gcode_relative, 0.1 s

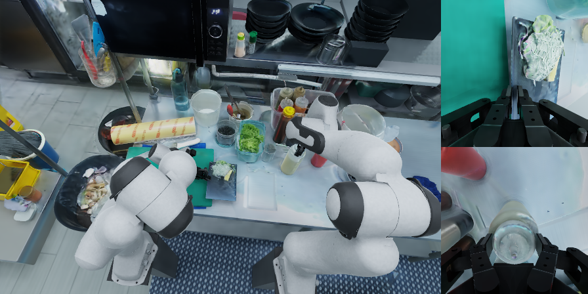R 468 -342 218, 1 1 -100, -94 34 0, 56. L 340 79 69, 4 -67 -74, 0 -74 67, 6. Camera -157 -13 1165, 53 3 -85, 10 -99 2

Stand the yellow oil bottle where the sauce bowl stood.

T1 G91 G1 X-0.1 Y0.4 Z1.9 A0.0 B0.0 C0.0 S16.2
T2 G91 G1 X6.4 Y21.1 Z-0.6 A0.1 B0.0 C-0.7 S0.4
